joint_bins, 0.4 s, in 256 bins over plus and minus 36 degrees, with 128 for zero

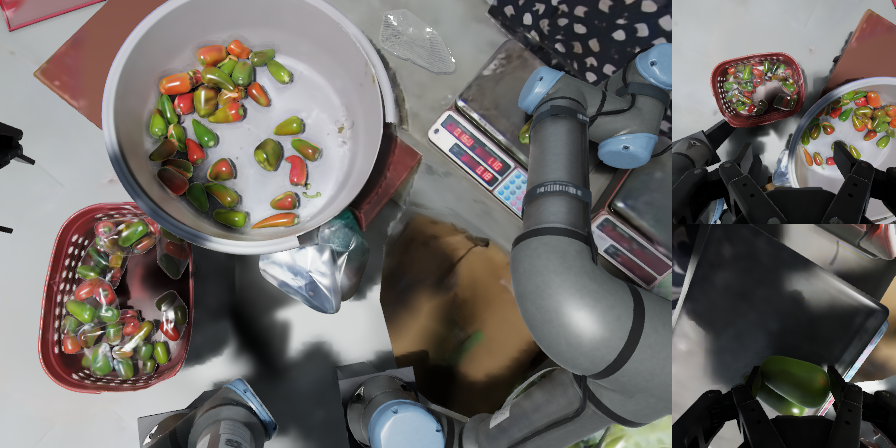R joints -122 -124 -81 -65 90 79, 515 -680 345, -1 1 -100, -93 37 1, 73. L joints -62 -82 -88 -99 89 -42, 446 282 650, 3 -2 -100, 93 -36 3, 88. Camera 240 -53 1290, 16 -12 -98, -16 -98 9

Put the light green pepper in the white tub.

128 131 132 120 128 128 95 128 128 128 128 128 128 254
